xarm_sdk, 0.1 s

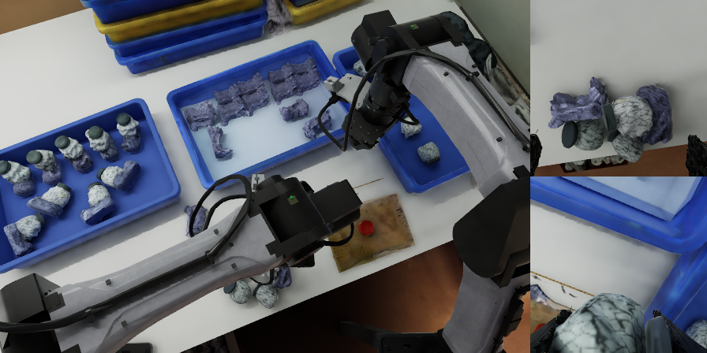R 400 -198 111, -2 -2 -100, 68 -73 0, 51. L 185 3 118, 5 13 -99, 0 -99 -13, 90. Camera 103 2 702, 35 -1 -94, -2 -100 0
right.set_servo_cartesian([399.6, -198.0, 111.1, 179.9, 1.8, 43.1])
right.set_gripper_position(463)
left.set_servo_cartesian([185.3, 3.3, 117.5, -172.4, -2.7, -0.2])
left.set_gripper_position(814)

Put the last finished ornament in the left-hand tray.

right.set_servo_cartesian([408.2, -200.3, 131.5, 177.8, -1.0, 43.6])
right.set_gripper_position(404)
left.set_servo_cartesian([171.3, -2.2, 123.4, -169.8, -2.5, 3.2])
left.set_gripper_position(824)
